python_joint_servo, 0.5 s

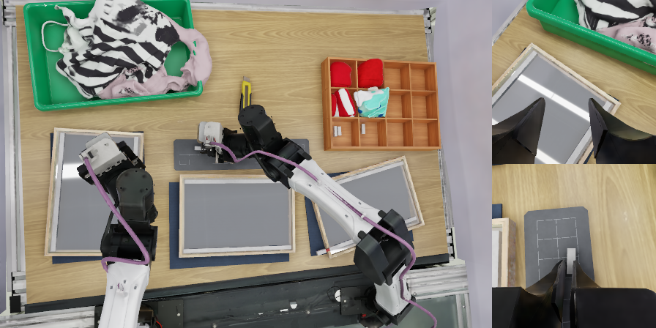R joints 40 139 105 -7 -38 -30, 400 151 22, 5 85 -53, 100 -5 0, 9. L joints -5 80 38 13 -34 -18, 380 357 113, 76 50 -41, 55 -84 0, 47. Camera 304 199 864, 7 -18 -98, -2 -98 18
right.servo_j([0.704, 2.431, 1.829, -0.131, -0.658, -0.531])
right.gripper.move(0.009)
left.servo_j([-0.092, 1.404, 0.661, 0.231, -0.593, -0.319])
left.gripper.move(0.047)

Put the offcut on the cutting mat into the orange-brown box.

right.servo_j([0.673, 2.274, 1.718, -0.182, -0.597, -0.497])
right.gripper.move(0.000)
left.servo_j([-0.267, 1.548, 0.752, 0.275, -0.608, -0.326])
left.gripper.move(0.048)
